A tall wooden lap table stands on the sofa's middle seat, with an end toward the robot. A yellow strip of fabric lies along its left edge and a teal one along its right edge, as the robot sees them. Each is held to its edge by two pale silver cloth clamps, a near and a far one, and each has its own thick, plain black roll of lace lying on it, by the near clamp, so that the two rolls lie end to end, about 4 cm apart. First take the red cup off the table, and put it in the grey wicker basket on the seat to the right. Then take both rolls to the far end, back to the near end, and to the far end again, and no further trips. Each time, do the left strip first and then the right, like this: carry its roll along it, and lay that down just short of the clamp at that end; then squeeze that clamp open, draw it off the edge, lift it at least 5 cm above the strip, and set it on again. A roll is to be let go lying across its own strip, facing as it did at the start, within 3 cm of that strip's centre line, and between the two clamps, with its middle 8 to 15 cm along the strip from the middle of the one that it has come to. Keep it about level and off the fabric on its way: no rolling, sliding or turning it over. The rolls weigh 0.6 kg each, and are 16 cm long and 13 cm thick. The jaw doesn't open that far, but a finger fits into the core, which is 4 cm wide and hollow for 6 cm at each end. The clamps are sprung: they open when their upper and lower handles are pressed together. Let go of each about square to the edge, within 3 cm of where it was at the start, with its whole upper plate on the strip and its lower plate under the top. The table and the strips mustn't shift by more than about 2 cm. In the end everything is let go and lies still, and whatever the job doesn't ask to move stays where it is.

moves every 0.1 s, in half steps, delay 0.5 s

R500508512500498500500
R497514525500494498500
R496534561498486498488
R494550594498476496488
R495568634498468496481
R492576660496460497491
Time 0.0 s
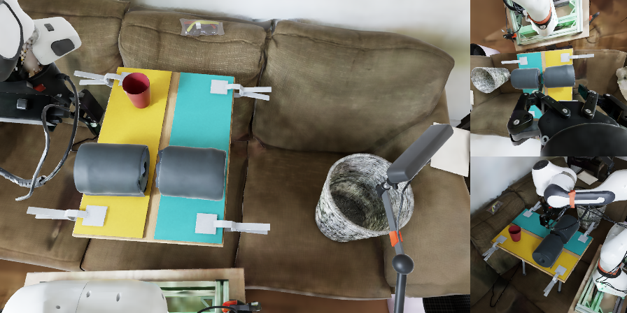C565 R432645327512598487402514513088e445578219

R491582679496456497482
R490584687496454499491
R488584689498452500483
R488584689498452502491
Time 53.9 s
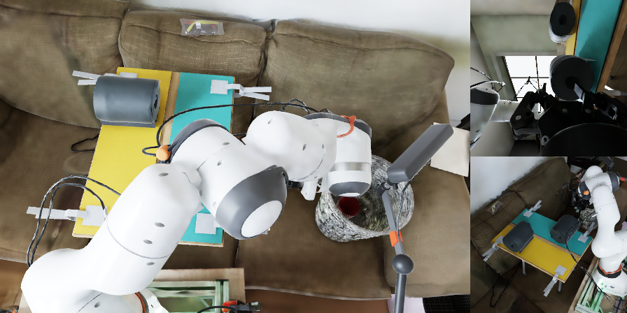C565 R507697332400499504499600498074e502619298

R459492495506504499500
R463492495506504499500
R469492496506502499500
R477492495506502499500
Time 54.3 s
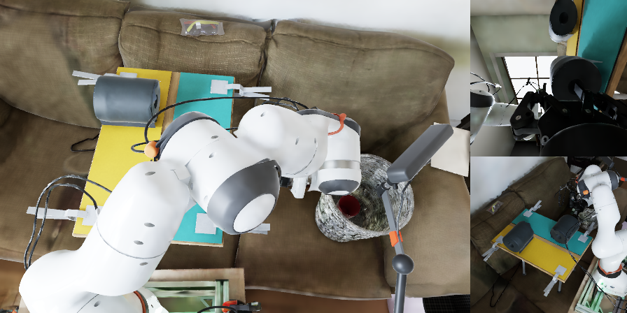C565 R501697333400499504499600498074e499615298

R485492494506502499500
R491492495506502497500
R493492495506502497500
R495492495506502499460
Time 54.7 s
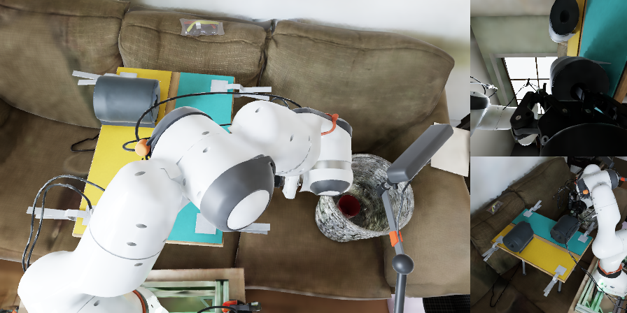C565 R496697333400499505499600497074e496612298

R495492495506502499460
R495494495504502499460
R498496496504502499460
R499498496502500500460
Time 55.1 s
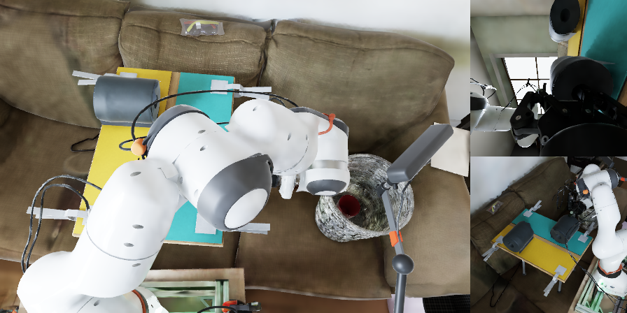C565 R495696333400499505499600497074e495611298

R499500496500500500460
R500484498498498500460
R500468498498498500460
R500456500
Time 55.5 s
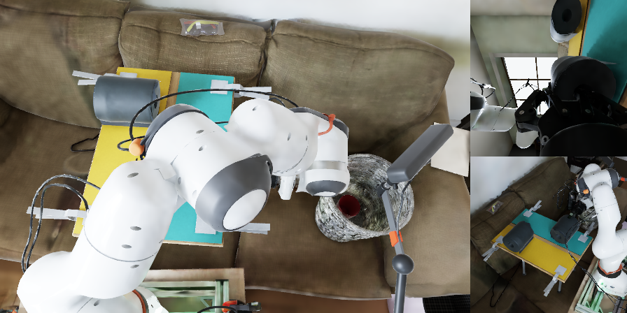C565 R494696333400500506500600500047e495610298

R500444500
R500448500
R498454498
R498462496497498504490
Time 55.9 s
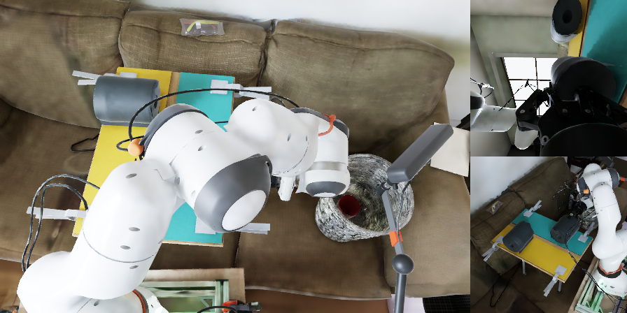C565 R494695333400500507500600501046e494609297

R498470496495498505490
R498472496495498507490
R498474496495498507490
R498474496497496506490
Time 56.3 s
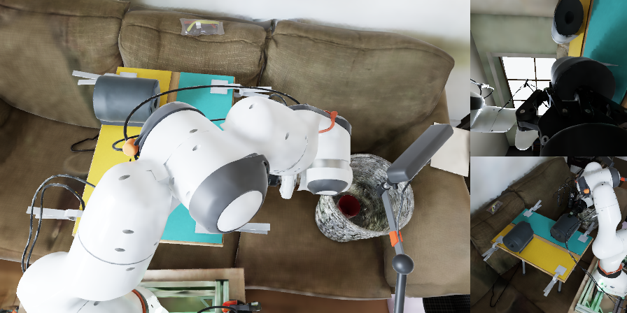C565 R494692333400502507502600502046e493607296

R498476498499496504490
R500482498
R502490498
R502496498
